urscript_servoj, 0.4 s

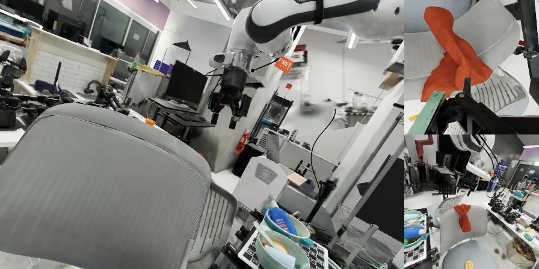R joints 12 13 -9 -105 5 105 -74, 553 48 416, -23 4 -97, -94 25 23, 73. Camera 293 602 507, 48 -85 -23, -75 -53 40
servoj([0.2133, 0.2327, -0.1623, -1.8277, 0.0877, 1.8301, -1.2975])
rq_move(46)

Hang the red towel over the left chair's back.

servoj([0.2108, 0.3502, -0.1547, -1.7150, 0.0764, 1.8416, -1.4225])
rq_move(44)
